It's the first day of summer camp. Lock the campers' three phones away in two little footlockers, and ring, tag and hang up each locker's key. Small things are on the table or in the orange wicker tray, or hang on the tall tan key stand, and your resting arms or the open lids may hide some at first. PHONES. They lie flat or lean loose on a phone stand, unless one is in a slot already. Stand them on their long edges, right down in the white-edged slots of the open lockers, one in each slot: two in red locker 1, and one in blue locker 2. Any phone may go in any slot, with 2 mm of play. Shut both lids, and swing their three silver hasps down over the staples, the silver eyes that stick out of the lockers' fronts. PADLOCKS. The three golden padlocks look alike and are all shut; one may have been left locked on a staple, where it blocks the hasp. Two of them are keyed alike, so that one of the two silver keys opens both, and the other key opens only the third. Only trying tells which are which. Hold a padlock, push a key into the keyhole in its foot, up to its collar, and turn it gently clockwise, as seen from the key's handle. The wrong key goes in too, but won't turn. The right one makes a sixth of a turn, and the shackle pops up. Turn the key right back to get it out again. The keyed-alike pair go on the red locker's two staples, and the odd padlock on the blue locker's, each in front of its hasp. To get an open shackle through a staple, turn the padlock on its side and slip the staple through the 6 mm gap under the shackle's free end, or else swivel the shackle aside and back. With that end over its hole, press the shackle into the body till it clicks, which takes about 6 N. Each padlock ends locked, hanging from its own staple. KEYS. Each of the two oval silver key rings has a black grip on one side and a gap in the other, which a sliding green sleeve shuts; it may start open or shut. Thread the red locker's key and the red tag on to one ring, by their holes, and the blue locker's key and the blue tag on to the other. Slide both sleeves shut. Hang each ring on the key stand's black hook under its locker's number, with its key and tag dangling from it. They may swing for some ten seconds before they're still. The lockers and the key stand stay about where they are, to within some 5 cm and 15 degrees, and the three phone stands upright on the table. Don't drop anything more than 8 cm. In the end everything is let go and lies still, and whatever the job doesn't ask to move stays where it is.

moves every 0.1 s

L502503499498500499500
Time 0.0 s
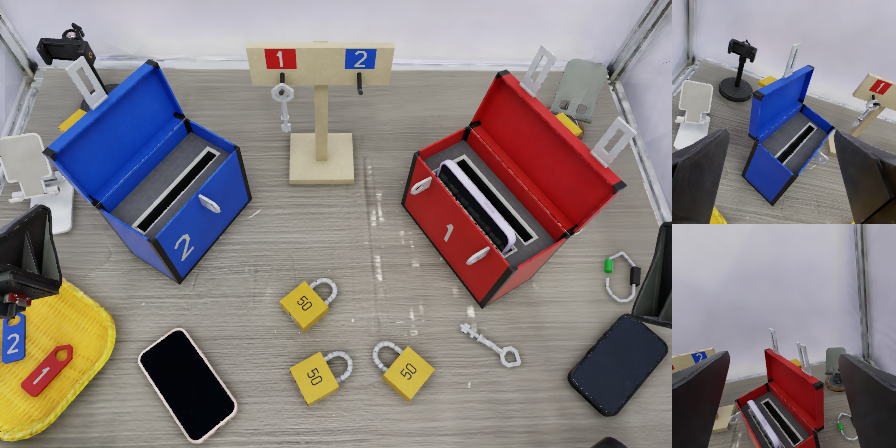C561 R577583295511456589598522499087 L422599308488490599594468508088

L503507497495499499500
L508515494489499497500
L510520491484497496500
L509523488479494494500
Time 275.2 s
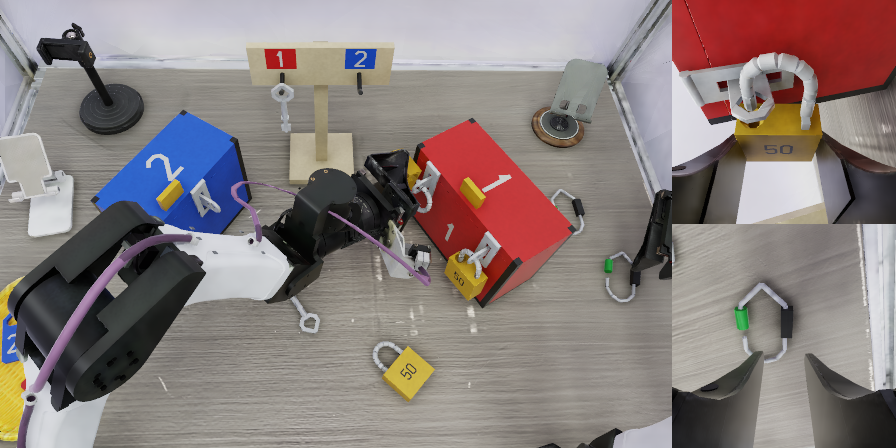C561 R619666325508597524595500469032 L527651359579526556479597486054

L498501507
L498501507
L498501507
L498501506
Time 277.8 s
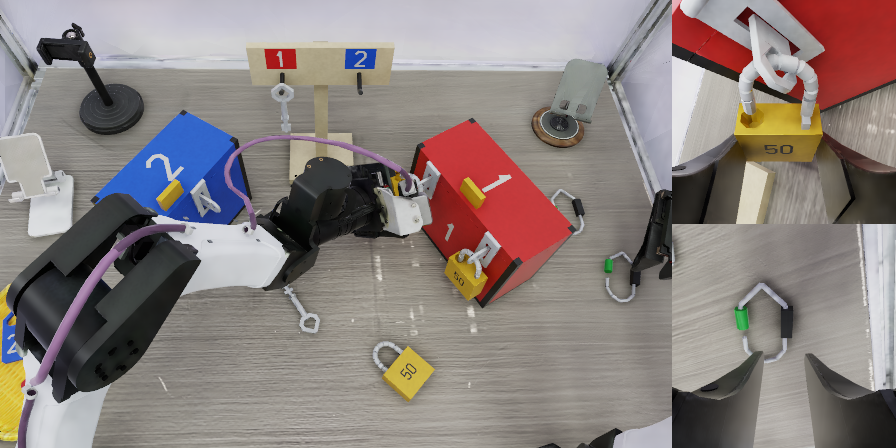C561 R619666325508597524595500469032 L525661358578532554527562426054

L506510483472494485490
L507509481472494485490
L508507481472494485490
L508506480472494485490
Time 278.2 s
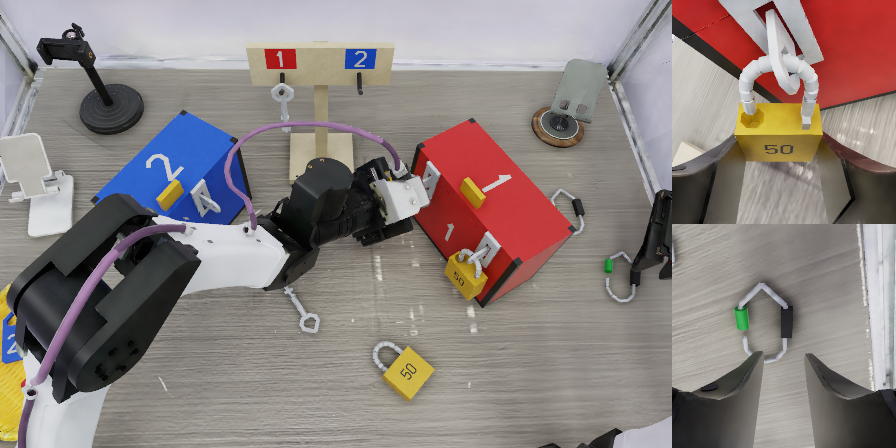C561 R619666325508597524595500469032 L526664355579533552539539417054

L508505480472494485490
L507503483479495489490
L507502484480496490490
L506502484482496490490
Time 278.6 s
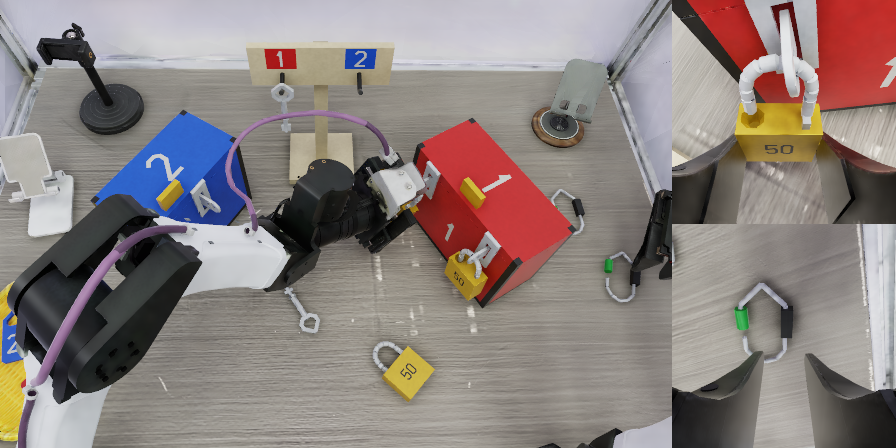C561 R619666325508597524595500469032 L527665352580534550547519414054

L505502484482496490490
L506500485484497492490
L505498487486498493490
L504496489490499495490
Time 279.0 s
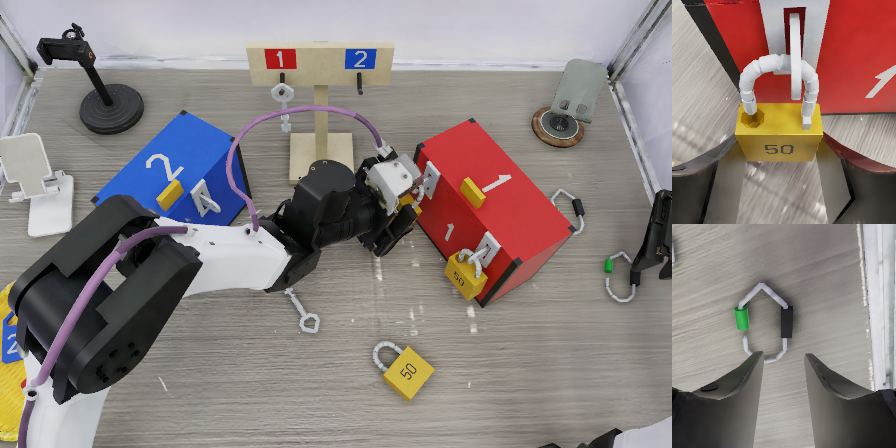C561 R619666325508597524595500469032 L529665350580534549551506414054

L504494490492499497490
L503494491495500499490
L502494492496500499490
L501494494497500500490
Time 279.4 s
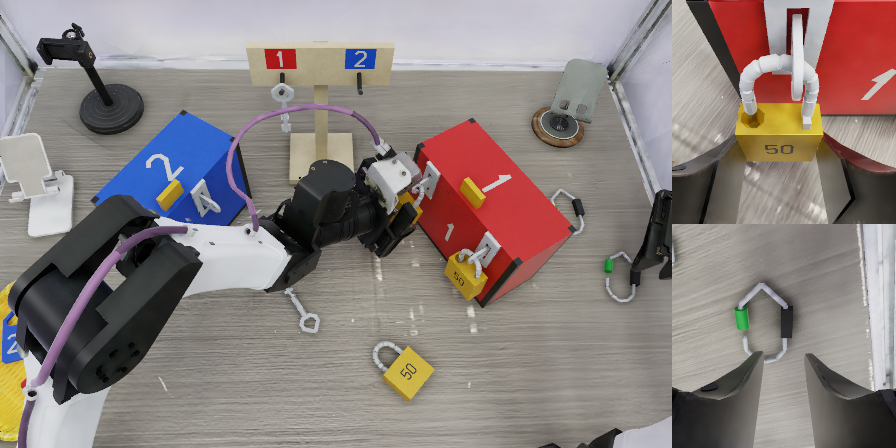C561 R619666325508597524595500469032 L529665350580534549552502414054

L501494494497500500490
L502494493497500500490
L501494493497500500490
L500495495
L500495496
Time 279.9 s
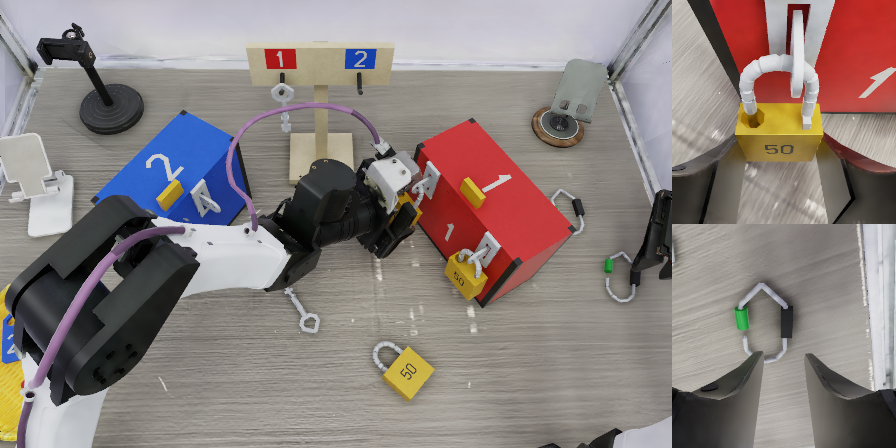C561 R619666325508597524595500469032 L528665349580536548552499415054

L501494497
L502493498
L502493499
L502495500
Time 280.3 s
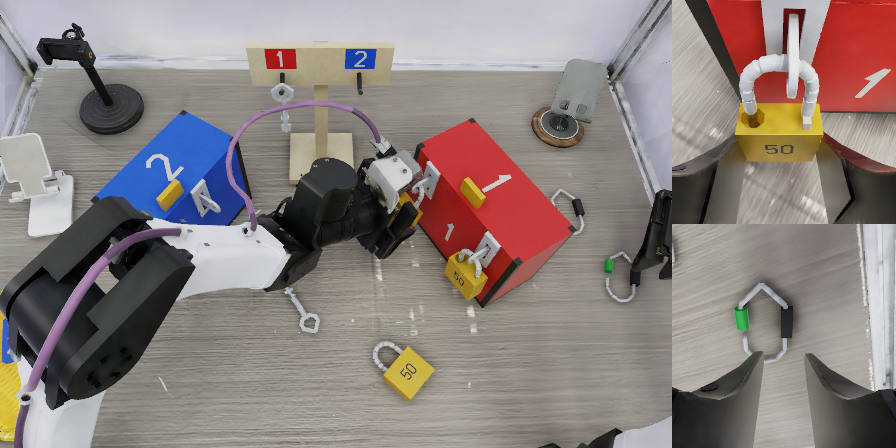C561 R619666325508597524595500469032 L528665348580537548552499415054

L501497500
L501497501
L501497501
L501497501
L501497501
L501497500
L501497501
L501497501
L501497500
L501497501
L501498500
L501498500
hold
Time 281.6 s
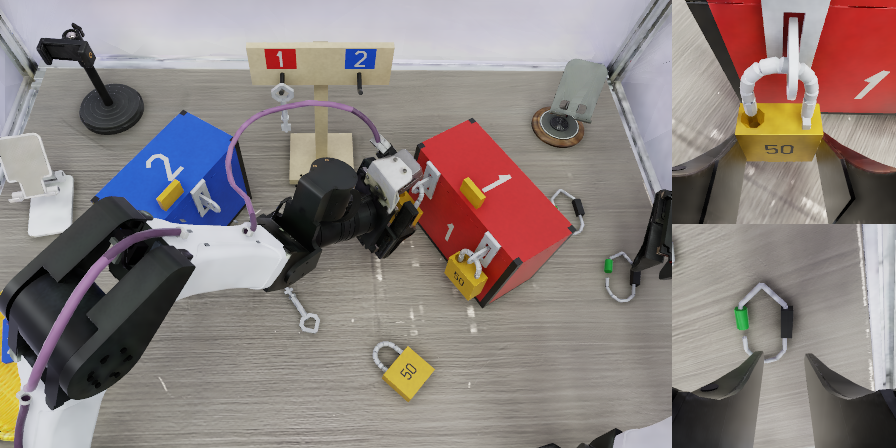C561 R619666325508597524595500469032 L529664349580536549552499415054

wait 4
L501498500
L501495500
L502493501
L503490501
L503486501
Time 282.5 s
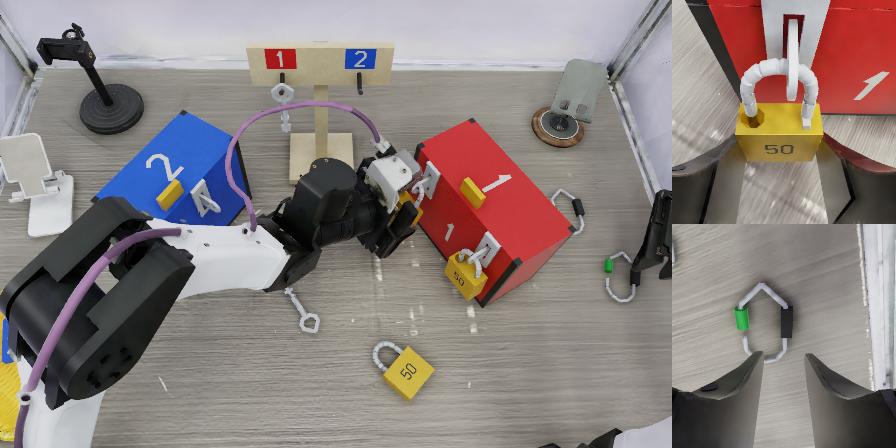C561 R619666325508597524595500469032 L529664349580535549552499415054

L504481502
L504477502
L506472503
L506469504
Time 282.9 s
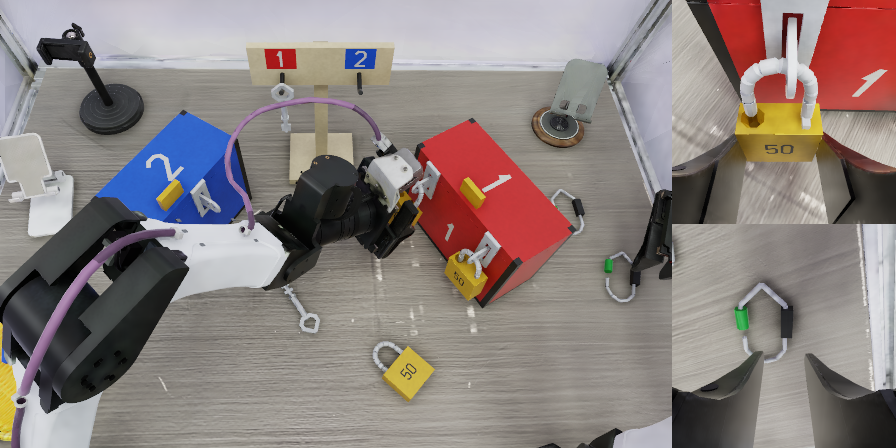C561 R619666325508597524595500469032 L528664348579538548552498415054

L507465505502501498490
L508466505503501497490
L508467506504501496490
L508468506504500495490
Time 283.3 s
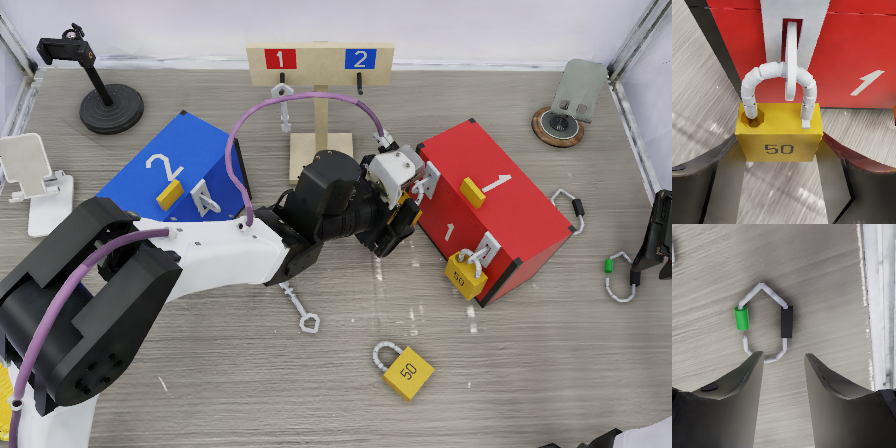C561 R619666325508597524595500469032 L528663348578541547552497415054

L509468506505500495490
L509468506505501495490
L508468506505501495490
L508469506505501495490
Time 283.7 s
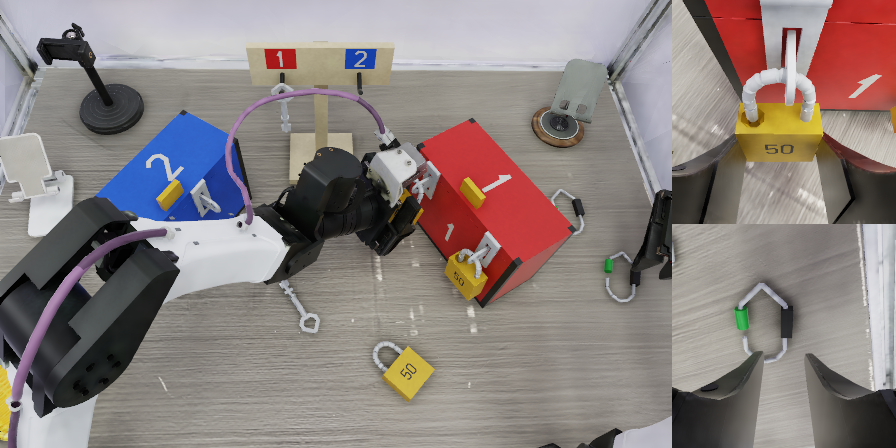C561 R619666325508597524595500469032 L528662348578541547552497415054

L507473506505500495490
L506478505504500496490
L506481505504500496490
L506481505504500496490
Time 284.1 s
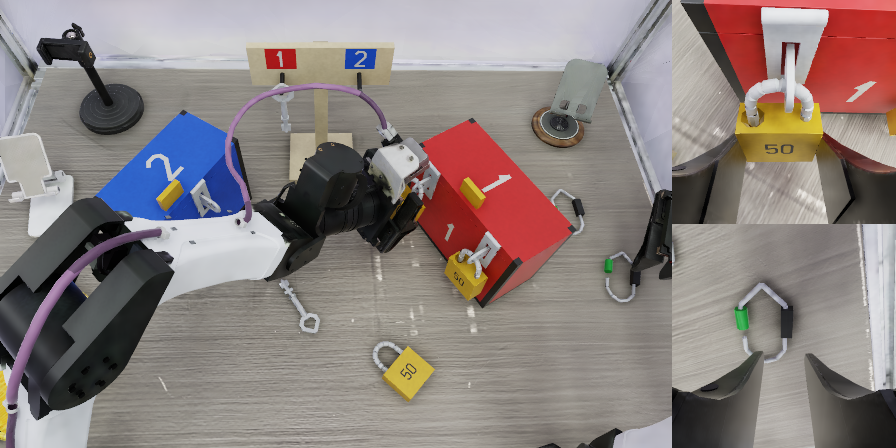C561 R619666325508597524595500469032 L528660348578541547552497415054

L506481505505500495490
L506482505505500495490
L506482505505500495490
L505488504505500495490
L504493504505500495490
L503499503505500495490
L502504503505500495490
L502504503505500495490
L501508503505500495490
